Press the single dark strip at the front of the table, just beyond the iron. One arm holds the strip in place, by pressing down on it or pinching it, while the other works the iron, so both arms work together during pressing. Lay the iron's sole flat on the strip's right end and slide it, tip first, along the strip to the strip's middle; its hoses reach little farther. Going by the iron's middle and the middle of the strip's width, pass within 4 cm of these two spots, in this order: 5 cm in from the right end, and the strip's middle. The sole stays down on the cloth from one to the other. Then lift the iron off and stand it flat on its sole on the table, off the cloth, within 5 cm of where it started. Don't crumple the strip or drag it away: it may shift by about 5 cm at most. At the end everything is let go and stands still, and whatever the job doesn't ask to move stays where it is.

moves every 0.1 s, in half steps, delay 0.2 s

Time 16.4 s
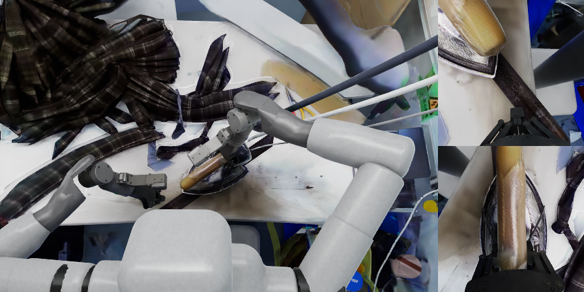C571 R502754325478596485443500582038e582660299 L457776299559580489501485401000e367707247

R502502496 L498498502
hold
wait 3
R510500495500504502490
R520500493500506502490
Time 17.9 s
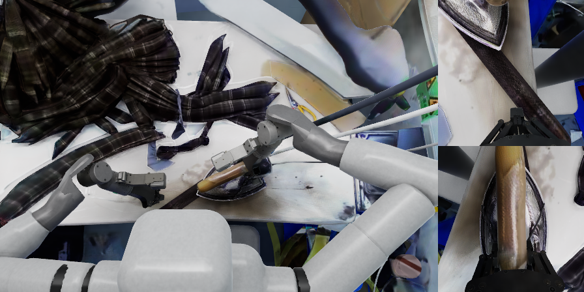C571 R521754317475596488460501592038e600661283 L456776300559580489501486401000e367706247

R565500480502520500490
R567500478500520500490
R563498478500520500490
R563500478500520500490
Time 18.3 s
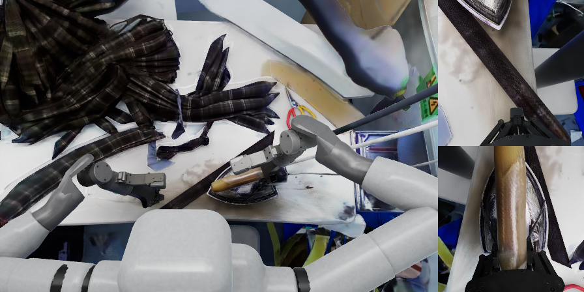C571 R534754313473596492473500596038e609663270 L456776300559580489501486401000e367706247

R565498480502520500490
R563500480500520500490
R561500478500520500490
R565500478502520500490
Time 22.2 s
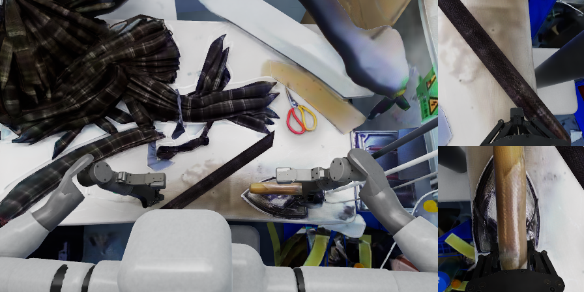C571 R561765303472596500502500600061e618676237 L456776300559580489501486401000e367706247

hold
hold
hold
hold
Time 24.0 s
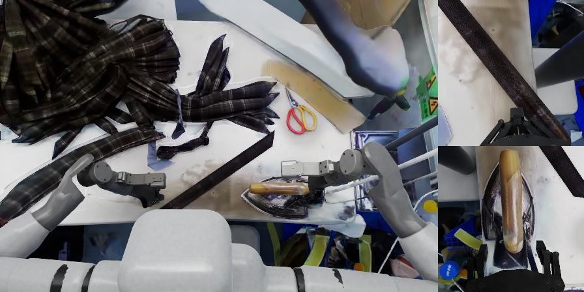C571 R562746303472596501502500600072e618678233 L456776300559580489501486401000e367706247

hold
hold
hold
hold
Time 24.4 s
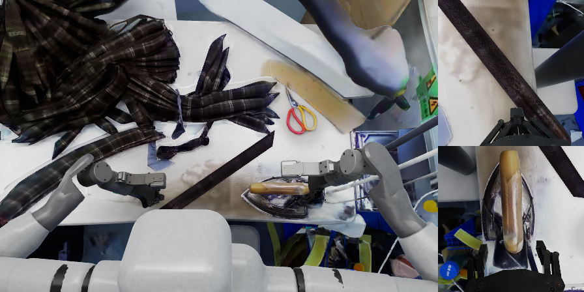C571 R562746303472596501502500600072e618678233 L456776300559580489501486401000e367706247

hold
hold
hold
hold
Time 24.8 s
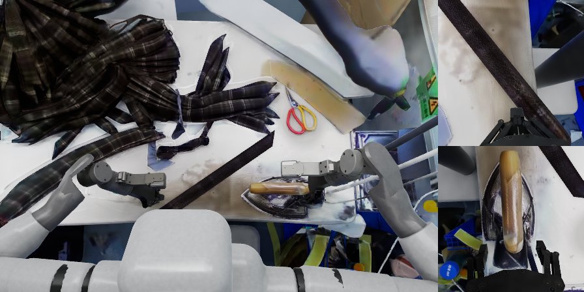C571 R562746303472596501502500600072e618678233 L456776300559580489501486401000e367706247

done
